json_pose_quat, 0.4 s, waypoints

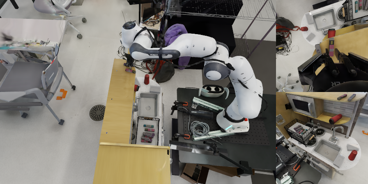R 718 -192 470, 0 0 -100, 21 98 0, 27. Camera 572 594 1469, 6 -51 -86, -99 -12 0
{"arm": {"position": [0.718, -0.192, 0.470], "rotation": [0.000, 0.107, 0.994, 0.002], "gripper": 0.027}}

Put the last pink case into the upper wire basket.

{"arm": {"position": [0.717, -0.189, 0.471], "rotation": [0.001, 0.107, 0.994, 0.003]}}
